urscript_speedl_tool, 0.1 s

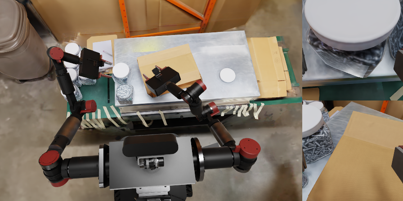R -4 959 449, -49 56 67, 80 -1 60, 70. L -235 1027 493, 76 65 1, 1 1 -100, 70. Camera 1303, 0 96 30, 100 0 0

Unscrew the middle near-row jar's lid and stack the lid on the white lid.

speedl(in_tool([0.014, -0.112, 0.060, -0.19, 0.00, 0.08]), a=5) # right
rq_move(0) # right
speedl(in_tool([-0.046, 0.040, -0.002, 0.57, 0.87, -0.40]), a=5) # left
rq_move(0) # left
